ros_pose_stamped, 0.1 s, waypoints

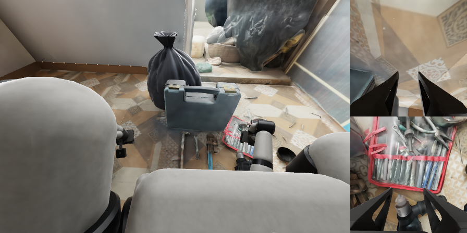R 453 -364 102, 31 -16 -94, -35 -94 4, 65. L 416 337 130, 22 -5 -98, -13 99 -8, 40. Base. Camera 60 60 733, 69 2 -73, 3 -100 0
right_pose: {position: {x: 0.4533, y: -0.3639, z: 0.1022}, orientation: {x: 0.969, y: -0.172, z: 0.170, w: 0.051}}
right_gripper: {position: 0.0650}
left_pose: {position: {x: 0.4156, y: 0.3372, z: 0.1304}, orientation: {x: -0.070, y: 0.991, z: -0.033, w: 0.107}}
left_gripper: {position: 0.0397}
base: {forward: 0.0000, left: 0.0000, turn_left: 0.000}

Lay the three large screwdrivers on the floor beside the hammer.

right_pose: {position: {x: 0.4452, y: -0.3921, z: 0.0965}, orientation: {x: 0.958, y: -0.207, z: 0.190, w: 0.058}}
right_gripper: {position: 0.0663}
left_pose: {position: {x: 0.4155, y: 0.3371, z: 0.1303}, orientation: {x: -0.069, y: 0.992, z: -0.035, w: 0.102}}
